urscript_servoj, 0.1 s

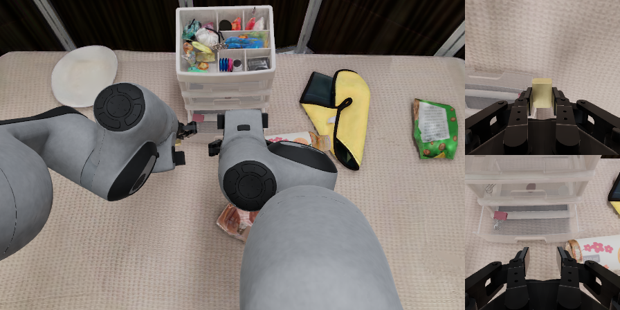R joints 69 26 -54 -138 -53 191 32, 544 -41 117, 55 2 -83, 3 -100 0, 36. L joints 0 17 -11 -135 19 169 100, 566 110 108, 30 -5 -95, -8 99 -8, 24. Camera 236 -24 834, 36 0 -93, 0 -100 0
servoj([1.2049, 0.4530, -0.9405, -2.4121, -0.9199, 3.3343, 0.5661]) # right
rq_move(146) # right
servoj([-0.0038, 0.3032, -0.1978, -2.3552, 0.3373, 2.9561, 1.7504]) # left
rq_move(182) # left

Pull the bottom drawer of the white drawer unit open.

servoj([1.0894, 0.3287, -0.9299, -2.4834, -1.0058, 3.3116, 0.4778]) # right
servoj([-0.0716, 0.3560, -0.1857, -2.2540, 0.3670, 2.8884, 1.7059]) # left
rq_move(254) # left
